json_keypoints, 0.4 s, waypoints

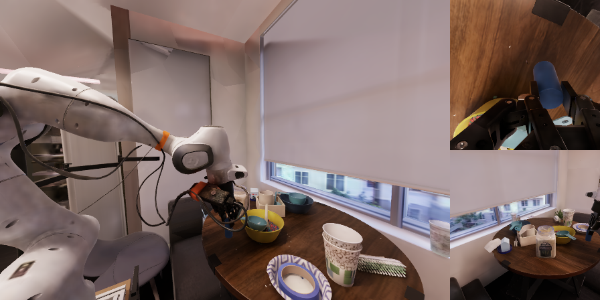R 438 -12 108, 18 9 -98, -45 89 0, 29. Camera 216 -455 401, 43 90 -7, 90 -44 -2
{"arm": {"points": [416.7, -22.7, 225.1, 449.4, -33.5, 107.6, 427.3, 10.2, 107.7]}}

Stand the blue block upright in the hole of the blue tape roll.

{"arm": {"points": [487.8, -184.5, 230.0, 513.9, -179.4, 112.5, 502.8, -162.0, 112.6]}}
